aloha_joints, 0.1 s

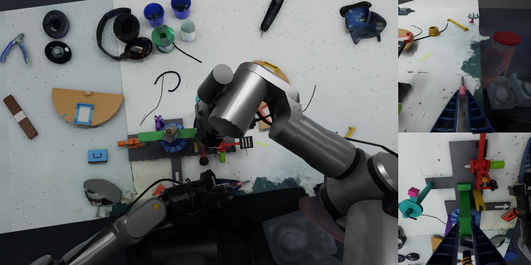R joints -50 -40 41 -97 -64 87 55, 369 -63 140, 1 27 -96, -100 2 0, 19. L joints -16 16 -59 -77 -86 -21 -2, 213 -165 12, 14 -90 -42, -99 -16 0, 11. Camera 241 -57 859, 17 -2 -99, -11 -99 0
[-0.278, 0.279, -1.027, -1.349, -1.504, -0.367, -0.029, 0.11, -0.864, -0.695, 0.719, -1.701, -1.115, 1.520, 0.959, 0.18]

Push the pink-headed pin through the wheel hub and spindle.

[-0.300, 0.311, -1.061, -1.409, -1.567, -0.340, -0.126, 0.00, -0.864, -0.695, 0.719, -1.701, -1.115, 1.520, 0.959, 0.17]
